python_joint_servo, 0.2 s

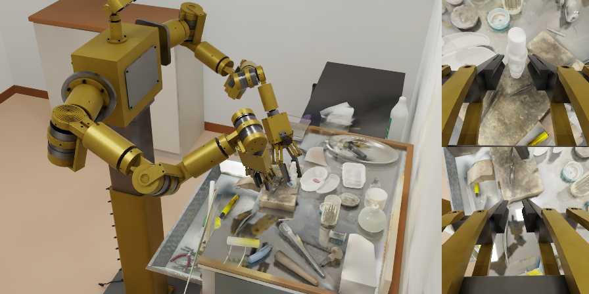R joints -16 61 56 -63 70 105 -44, 542 -179 135, 7 43 -90, 99 -16 0, 22. L joints 15 97 -27 -58 -41 77 -33, 603 -19 68, 45 -37 -81, -63 -78 0, 37. Camera 867 -1473 1190, -28 78 -56, 94 34 0
right.servo_j([-0.281, 1.057, 0.984, -1.094, 1.215, 1.837, -0.760])
right.gripper.move(0.022)
left.servo_j([0.258, 1.701, -0.475, -1.008, -0.720, 1.335, -0.584])
left.gripper.move(0.037)

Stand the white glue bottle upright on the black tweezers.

left.servo_j([0.258, 1.697, -0.474, -1.019, -0.716, 1.336, -0.587])
left.gripper.move(0.041)
